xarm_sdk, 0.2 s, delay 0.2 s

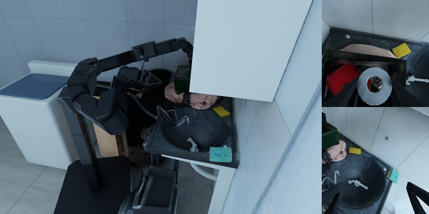R 421 -213 374, 94 1 -34, 12 -94 30, 99. L 764 160 324, 69 -15 -70, -20 -98 2, 48. Camera 316 -1114 826, 11 82 -56, 99 -14 0
right.set_servo_cartesian([420.7, -213.0, 374.0, 138.6, -62.6, 45.5])
right.set_gripper_position(841)
left.set_servo_cartesian([763.7, 160.5, 324.1, 178.7, -45.2, -10.8])
left.set_gripper_position(405)

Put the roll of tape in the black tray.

left.set_servo_cartesian([764.3, 152.3, 323.2, 179.6, -45.1, -11.7])
left.set_gripper_position(294)
